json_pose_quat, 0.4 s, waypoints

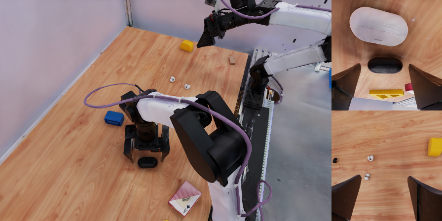R 271 -332 177, 86 6 -51, -5 -98 -21, 92. L 301 167 27, 2 -1 -100, -91 -41 -2, 91. Camera 128 441 700, 22 -57 -79, -93 -37 0
{"right": {"position": [0.271, -0.332, 0.177], "rotation": [0.078, -0.866, 0.073, -0.488], "gripper": 0.092}, "left": {"position": [0.301, 0.167, 0.027], "rotation": [0.002, -0.838, 0.545, -0.012], "gripper": 0.091}}

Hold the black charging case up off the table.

{"left": {"position": [0.298, 0.171, 0.017], "rotation": [0.003, -0.840, 0.543, 0.003]}}
